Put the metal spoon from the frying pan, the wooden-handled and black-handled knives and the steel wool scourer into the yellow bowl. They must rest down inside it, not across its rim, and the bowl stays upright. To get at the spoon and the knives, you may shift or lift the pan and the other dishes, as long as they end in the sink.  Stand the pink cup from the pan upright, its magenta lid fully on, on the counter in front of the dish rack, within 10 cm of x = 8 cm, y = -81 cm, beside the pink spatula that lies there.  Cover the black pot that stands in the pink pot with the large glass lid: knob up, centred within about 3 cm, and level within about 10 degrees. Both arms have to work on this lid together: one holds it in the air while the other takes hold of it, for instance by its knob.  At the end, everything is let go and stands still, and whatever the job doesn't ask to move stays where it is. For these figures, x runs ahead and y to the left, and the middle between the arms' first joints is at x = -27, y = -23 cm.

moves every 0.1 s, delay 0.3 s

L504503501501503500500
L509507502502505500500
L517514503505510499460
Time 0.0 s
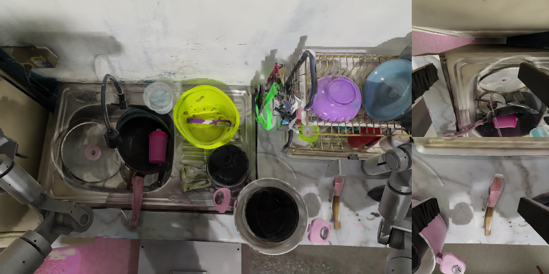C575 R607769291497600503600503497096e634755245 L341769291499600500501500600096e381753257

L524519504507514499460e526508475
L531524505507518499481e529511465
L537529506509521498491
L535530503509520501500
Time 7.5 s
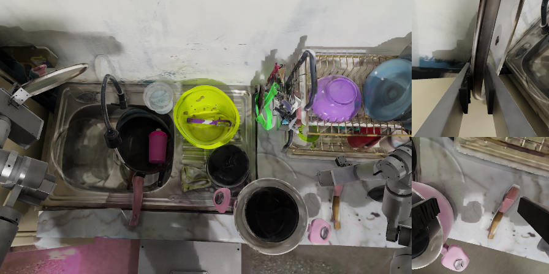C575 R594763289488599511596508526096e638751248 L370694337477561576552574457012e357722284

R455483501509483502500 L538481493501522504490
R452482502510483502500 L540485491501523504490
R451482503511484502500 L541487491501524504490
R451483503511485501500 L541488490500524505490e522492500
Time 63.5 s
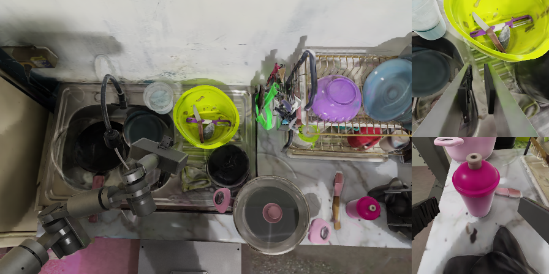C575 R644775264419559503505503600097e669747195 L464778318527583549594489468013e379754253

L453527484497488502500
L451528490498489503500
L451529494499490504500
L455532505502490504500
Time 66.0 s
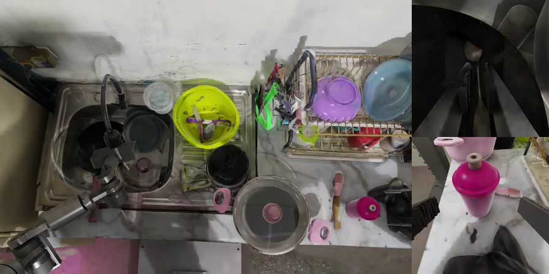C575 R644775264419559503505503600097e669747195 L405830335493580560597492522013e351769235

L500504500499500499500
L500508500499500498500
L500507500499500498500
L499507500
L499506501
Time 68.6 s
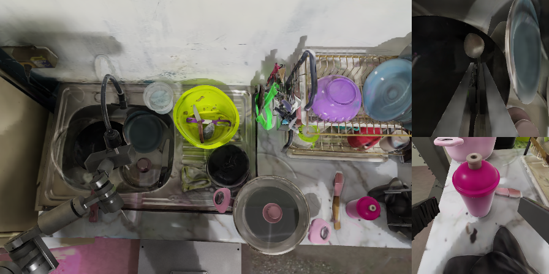C575 R644775264419559503505503600097e669747195 L406817327495581559597490521003e348770233

L516466460498508502500
L525465468500510501500
L532465478501510500500
L541467493503509499500e531497506
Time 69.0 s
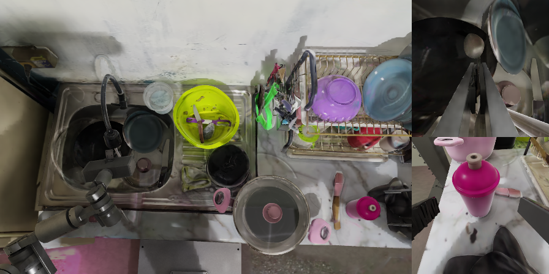C575 R644775264419559503505503600097e669747195 L409808316497582558599493514003e348771230

L549468505504510498500e536494510
L550469507504509498500
L550469509505509498500
L550471511505510498500
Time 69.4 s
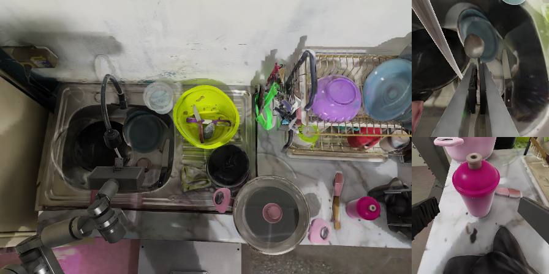C575 R644775264419559503505503600097e669747195 L423793307505581559600494499003e356771231

L550473514504510499500
L547480522503512500500
L545486529503513500500
L542491534503513502500e519479523
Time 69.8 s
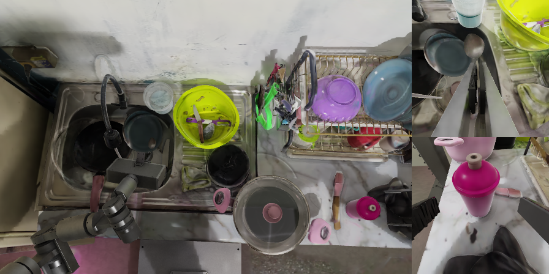C575 R644775264419559503505503600097e669747195 L446780310517576562598492483003e370766238

L540495538502514503500e518477523
L539496538501514502500
L538495538502514502500
L536496537502513502500
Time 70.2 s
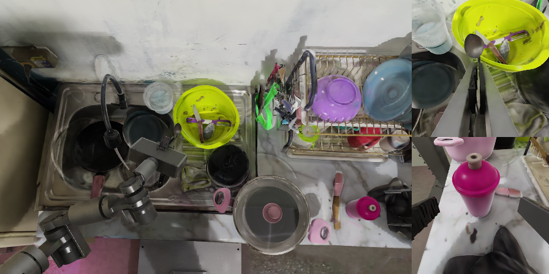C575 R644775264419559503505503600097e669747195 L469774324530574560592495461003e381755250

L534496535502512502500
L526504527502509502500
L519513520501506501500
L512524512500503501500
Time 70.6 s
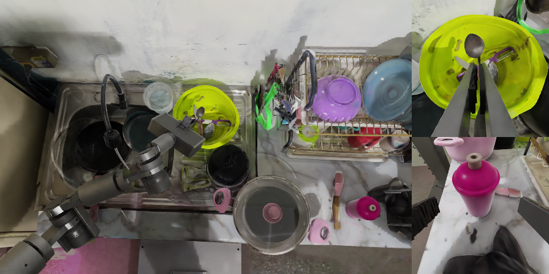C575 R644775264419559503505503600097e669747195 L486773340541574554581498441003e389743260

L505532506
L503534503
L503533503
L502525502
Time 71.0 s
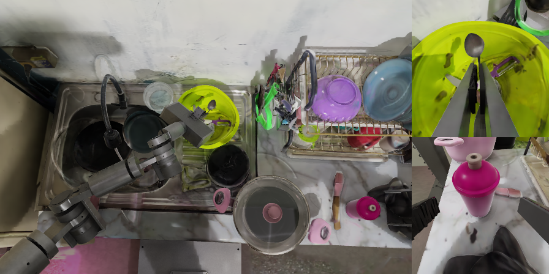C575 R644775264419559503505503600097e669747195 L494781348544574552576500435003e395737262

L501517501
L501508501500501500515
L501502500500501500515
hold
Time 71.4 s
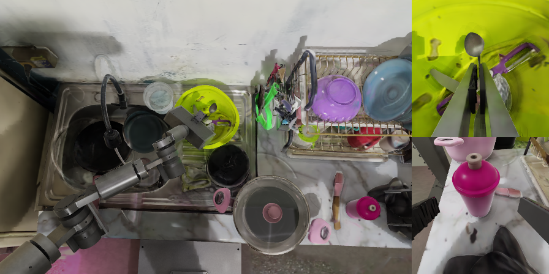C575 R644775264419559503505503600097e669747195 L495793349544574552576501435003e398738259

Le496498504
Le496498504
hold
hold
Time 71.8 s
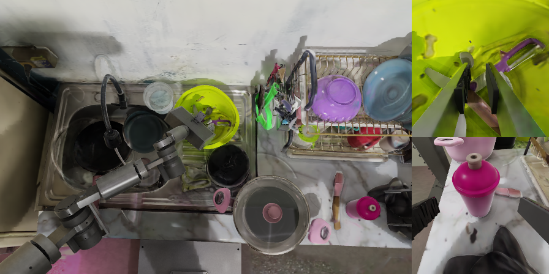C575 R644775264419559503505503600097e669747195 L495795349544574551576500435017e398737259

hold
hold
hold
hold
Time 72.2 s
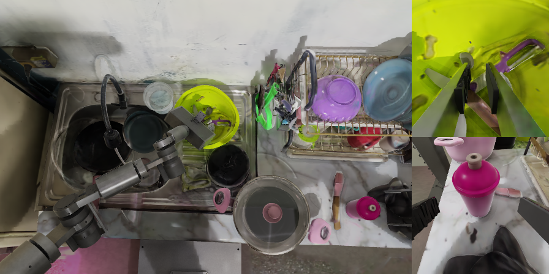C575 R644775264419559503505503600097e669747195 L495794349544574551576501435017e398737260

hold
L498494498
L497488497
L495476495
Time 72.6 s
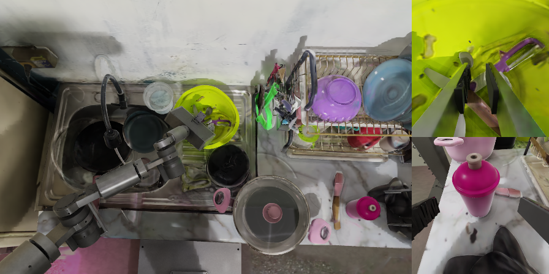C575 R644775264419559503505503600097e669747195 L495795349544574551576501434017e397737260

L494466492
L491463489499499499500
L488461486498498499500
L484475479495495499500
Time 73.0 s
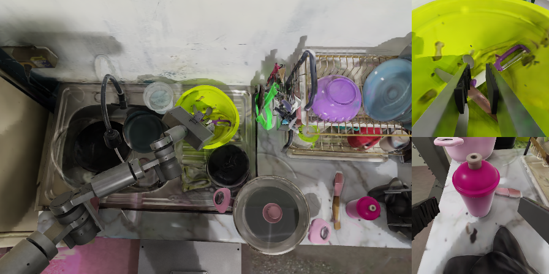C575 R644775264419559503505503600097e669747195 L494786347544574551576501434017e394738262

L480488472492492498500
L476498465490491497514
L473504461488489497514
L473506460487488497500
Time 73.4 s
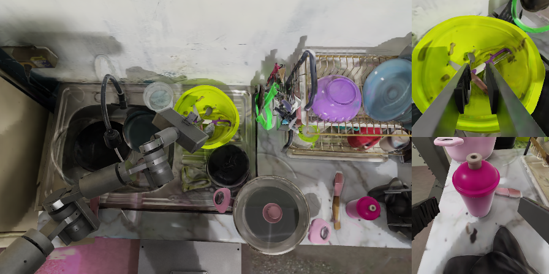C575 R644775264419559503505503600097e669747195 L487773339542577549580495440017e388740263

L473505460487489497500
L472513462486490497500
L472520464486490497500
L473531471487492498500
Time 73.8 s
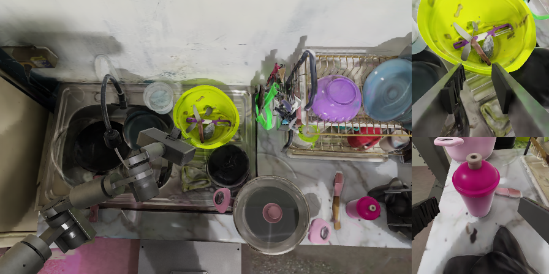C575 R644775264419559503505503600097e669747195 L474774321537584541588482457031e383748258

L474541478488494498500e485524473
L473545481489494498500e483524472
L475547482489494498500
L475547483489495498500
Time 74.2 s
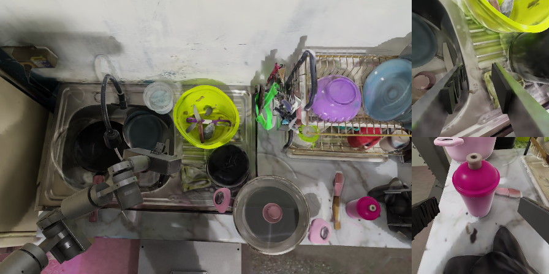C575 R644775264419559503505503600097e669747195 L463783309535589529592472473031e378756251

L475546483489495498500
L478538486491496499500
L482531488492497499500
L488522491494497499500e495507487
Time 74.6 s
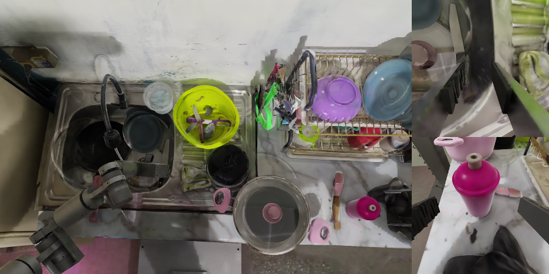C575 R644775264419559503505503600097e669747195 L452803301536592517593466486031e369765240

L493514495497498499500e499505490
L498506497
hold
hold
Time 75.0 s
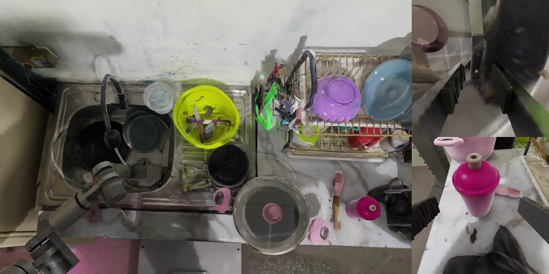C575 R644775264419559503505503600097e669747195 L444817296537593508593463496031e364769234

hold
L502506500
L505513499500501501500
L509522498500501502500
L512529499500501502500
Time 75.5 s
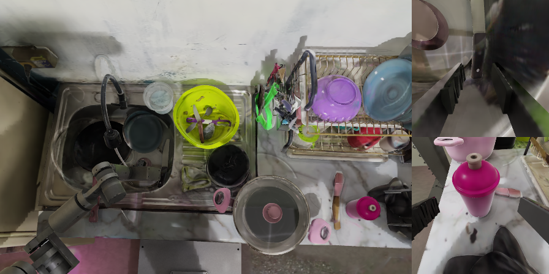C575 R644775264419559503505503600097e669747195 L444819296538592507593462497031e364770232

L509525499
L507518500
L505511500
L502507500
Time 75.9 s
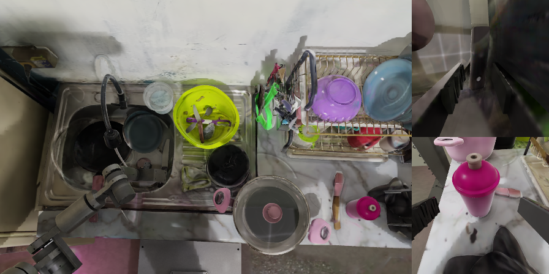C575 R644775264419559503505503600097e669747195 L447829295536593506593464496031e366770232

L502505500
L502503500
L501501500500500500469
L500500500500500500469
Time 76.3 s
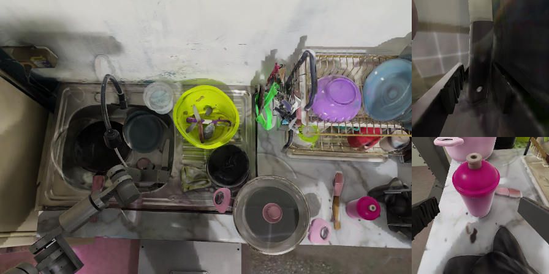C575 R644775264419559503505503600097e669747195 L449834295536593506593465496031e368770231

L500500500500500500476
L500500500500500500477
L500500500500500500477
L499495500499499500490
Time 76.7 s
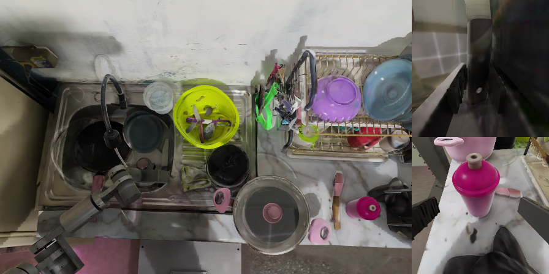C575 R644775264419559503505503600097e669747195 L449834296536593506593465496025e368770232

L498489500
L496478501498498500478
L493470501497496501478
L495466498494497501478e511495508
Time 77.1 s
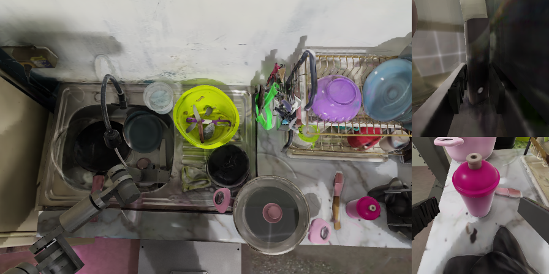C575 R644775264419559503505503600097e669747195 L449834295535593506594465497023e368769232

L498464494491498500490e516492512
L501463492488499500490
L501464491486499500490
L504465494491501499490
